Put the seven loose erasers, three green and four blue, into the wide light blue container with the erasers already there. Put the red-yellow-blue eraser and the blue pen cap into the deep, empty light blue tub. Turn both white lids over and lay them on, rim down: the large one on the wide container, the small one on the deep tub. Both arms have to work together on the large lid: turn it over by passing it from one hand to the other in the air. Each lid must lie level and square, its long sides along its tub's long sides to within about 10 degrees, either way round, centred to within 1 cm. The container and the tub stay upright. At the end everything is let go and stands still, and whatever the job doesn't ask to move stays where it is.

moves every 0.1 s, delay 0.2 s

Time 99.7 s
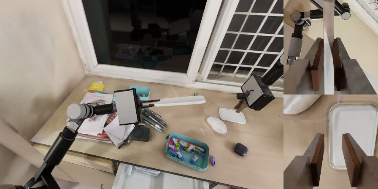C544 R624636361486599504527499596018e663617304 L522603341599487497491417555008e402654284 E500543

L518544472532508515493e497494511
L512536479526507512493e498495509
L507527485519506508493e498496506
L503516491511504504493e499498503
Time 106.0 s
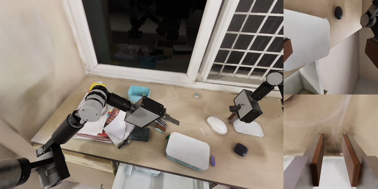C544 R624657360486599505526499597010e661630293 L531616325585552490549416478074e409635307 E500543

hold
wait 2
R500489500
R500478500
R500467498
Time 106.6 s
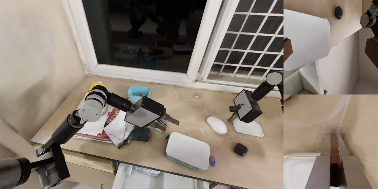C544 R624656360486599504526500597000e661629294 L531616325585552490549416478074e409635307 E500543

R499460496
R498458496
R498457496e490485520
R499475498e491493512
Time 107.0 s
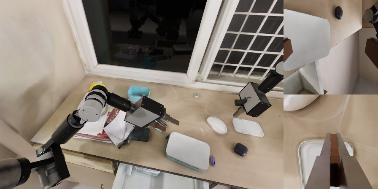C544 R624642358486599503526500597000e660624300 L531616325585552490549416478074e409635307 E500543

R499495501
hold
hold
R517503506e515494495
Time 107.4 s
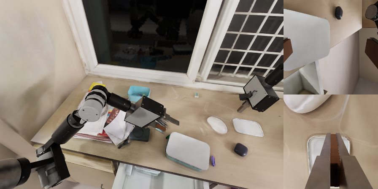C544 R623633357486599504526500597000e660620304 L531616325585552490549416478074e409635307 E500543

R549507516500503500500e541482483
R557507515500505499500e544480480
R532503506500503499500e522489489
R507501501
hold
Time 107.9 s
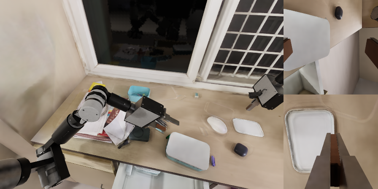C544 R640636362487599505529500596000e671615299 L531616325585552490549416478074e409635307 E500543

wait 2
R500506500500500500517
R500512500500499500517
R500514500500499500507
R500514500e494511496
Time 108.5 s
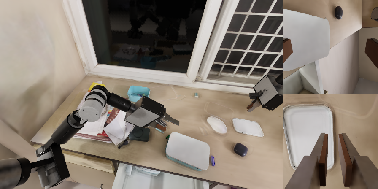C544 R640638363487599505529499596014e671615298 L531616325585552490549416478074e409635307 E500543

R500514500500499500500e492512497
R498513500
R499513500
R500513501500499500500
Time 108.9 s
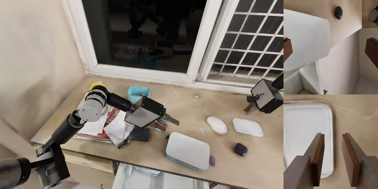C544 R640644363487599505528499596017e670619296 L531616325585552490549416478074e409635307 E500543

R500514501
R499514500499498500500
R499514500e494509497
R500512500e493510496
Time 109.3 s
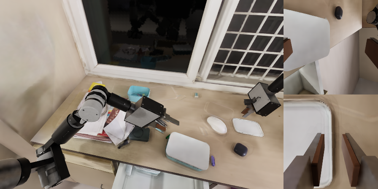C544 R640649363487599505526499596017e670622294 L531616325585552490549416478074e409635307 E500543

R499513499
R500514500
R500508500
R500504499
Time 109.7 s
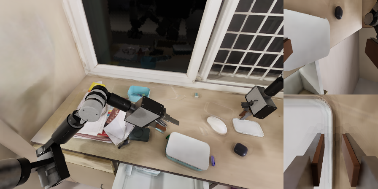C544 R640655363486599504525500597017e668625292 L531616325585552490549416478074e409635307 E500543

R500504500
R500503500500500500483
R500501500500500500483
hold
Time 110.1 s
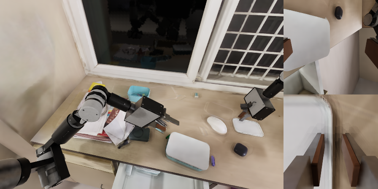C544 R640657363486599504525500597009e668626291 L531616325585552490549416478074e409635307 E500543

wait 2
R500489500
R500478500
R499467498
R499460496
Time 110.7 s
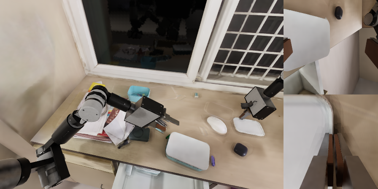C544 R640654363487599503525500597002e668625293 L531616325585552490549416478074e409635307 E500543

R499458496e494487517
R499457496e492486518
R498477499
R499494501
